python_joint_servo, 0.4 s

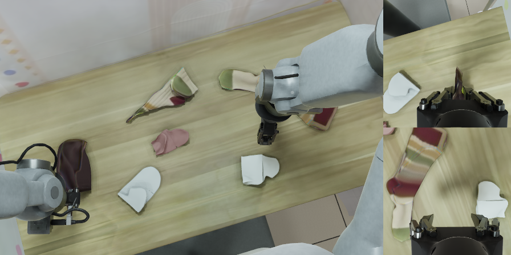R joints 63 65 -147 116 -90 15 4, 341 -247 90, 3 5 -100, -95 32 -2, 77. L joints -58 -66 142 -122 31 -6 18, 286 234 87, -4 0 -100, 25 97 -1, 22. Camera 143 -17 1210, 21 -6 -98, -28 -96 0
right.servo_j([1.098, 1.130, -2.558, 2.021, -1.575, 0.264, 0.072])
right.gripper.move(0.077)
left.servo_j([-1.019, -1.159, 2.483, -2.133, 0.547, -0.111, 0.316])
left.gripper.move(0.022)

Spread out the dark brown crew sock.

right.servo_j([1.158, 0.902, -2.778, 2.221, -1.941, 0.102, -0.040])
right.gripper.move(0.078)
left.servo_j([-0.783, -1.126, 2.492, -2.144, 0.650, 0.088, 0.387])
left.gripper.move(0.000)
